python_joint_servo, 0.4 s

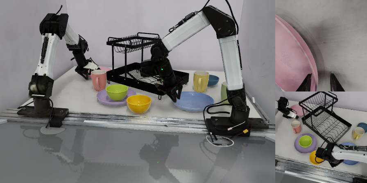R joints 75 106 69 -69 20 37, 119 -164 69, 26 -34 -90, -62 66 -43, 23. L joints -2 127 88 -27 6 101, 505 366 23, 40 -12 -91, -88 23 -42, 33. Camera -853 -112 498, 92 11 -38, 12 -99 0
right.servo_j([1.315, 1.848, 1.201, -1.206, 0.351, 0.640])
right.gripper.move(0.023)
left.servo_j([-0.031, 2.218, 1.530, -0.463, 0.110, 1.762])
left.gripper.move(0.033)

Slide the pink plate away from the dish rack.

right.servo_j([1.041, 1.815, 1.324, -1.330, 0.283, 0.654])
left.servo_j([-0.029, 2.225, 1.546, -0.448, 0.111, 1.764])
left.gripper.move(0.000)
